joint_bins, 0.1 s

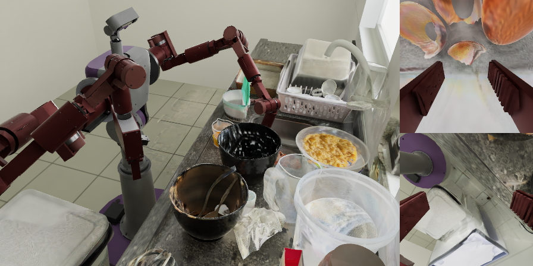R joints 34 27 9 -113 121 118 17, 281 -416 388, 2 -1 -100, 67 -74 2, 92. L joints -24 86 55 -74 -145 65 -37, 535 195 38, -21 4 -98, -1 -100 -3, 49. Camera 699 -1010 975, -28 78 -56, 94 34 0

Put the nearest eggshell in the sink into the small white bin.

128 128 128 128 128 128 128 255 129 128 128 129 128 128 128 136
